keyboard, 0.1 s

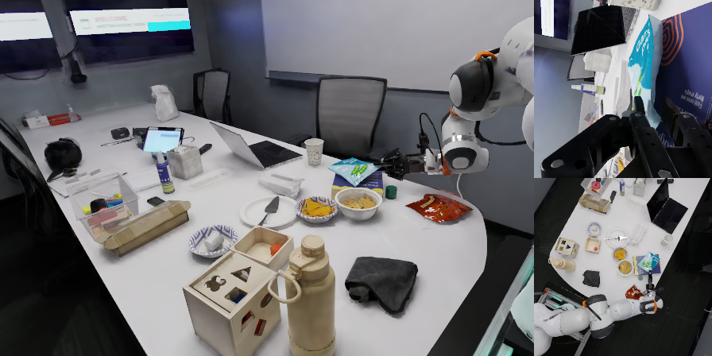R 388 503 1090, -87 18 45, 24 97 7, 23. Camera 592, -4 43 90, 100 9 0

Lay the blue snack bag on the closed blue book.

> d1 r1 z2
